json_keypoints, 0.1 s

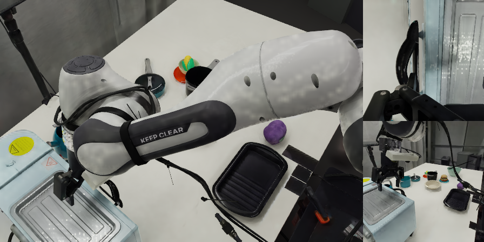R 630 299 223, 2 24 -97, 8 97 24, 88. Camera 234 477 947, 37 -51 -78, -81 -58 0
{"arm": {"points": [627.1, 270.0, 339.7, 625.3, 246.4, 210.3, 633.9, 350.6, 236.0]}}

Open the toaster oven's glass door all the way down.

{"arm": {"points": [626.7, 270.5, 335.9, 624.9, 246.9, 206.5, 633.3, 351.0, 232.2]}}
